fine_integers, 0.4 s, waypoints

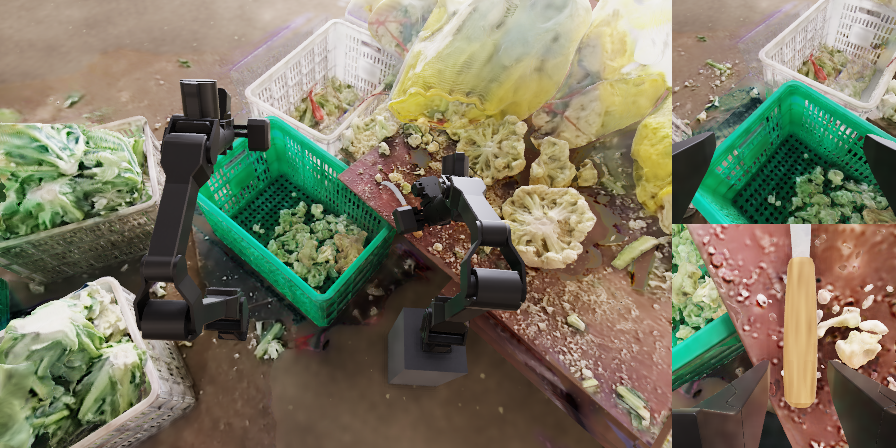R 278 -196 42, 22 25 -94, 36 -92 -16, 32. L 353 240 280, 77 3 -64, 2 -100 -3, 86. Camera -196 -13 931, 46 3 -89, 6 -100 0
27842,-19631,4195,-28589,-5021,-3862,3218,35296,23961,28036,-28172,-122,-13174,8600

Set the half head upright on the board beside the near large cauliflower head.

29078,-23933,10739,-29389,-3210,-3998,7315,35297,23961,28038,-28172,-122,-13174,8600
